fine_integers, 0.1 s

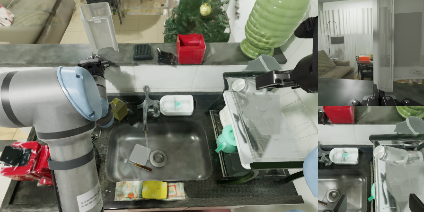R 373 -339 547, 49 -2 -87, -1 -100 2, 88. L 740 243 338, 98 21 0, 21 -98 -1, 4. Camera 83 -30 901, 55 -2 -84, -3 -100 1
37334,-33880,54663,30221,-6,7832,8759,74009,24322,33835,-21132,-2146,-21009,367

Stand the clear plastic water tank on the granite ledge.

37335,-33880,54664,30221,-7,7832,8760,74106,24319,33133,-21134,-2155,-21014,10
